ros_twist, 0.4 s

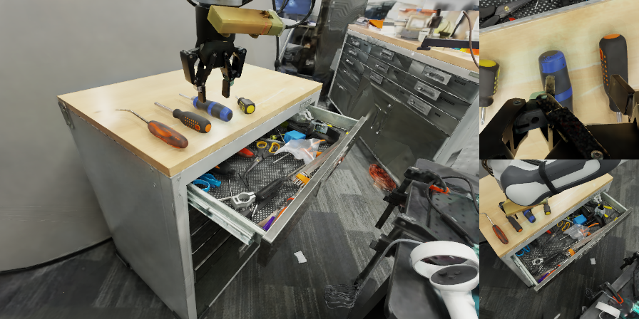R 639 251 67, 5 -1 -100, 21 98 0, 55. Camera 293 609 253, 48 -66 -58, -77 -63 7

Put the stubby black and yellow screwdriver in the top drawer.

twist: {linear: {x: -0.008, y: -0.112, z: 0.004}, angular: {x: 0.02, y: 0.05, z: -0.25}}
gripper: {position: 0.054}
